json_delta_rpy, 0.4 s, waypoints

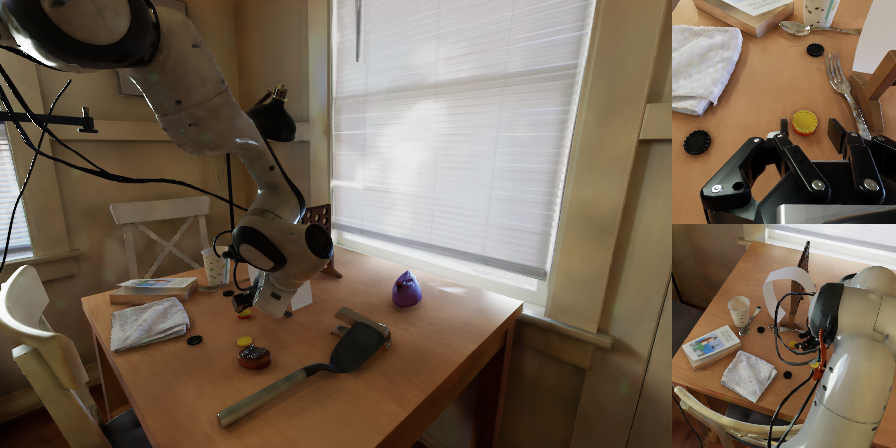R 570 179 42, -1 77 -64, 100 0 -2, 48. Camera 184 -509 429, 69 69 -23, 70 -71 0

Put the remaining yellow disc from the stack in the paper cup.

{"arm": {"position": {"x": 2.5, "y": 8.0, "z": 1.4}, "rotation": {"roll": 1.5, "pitch": -0.9, "yaw": -0.4}}}
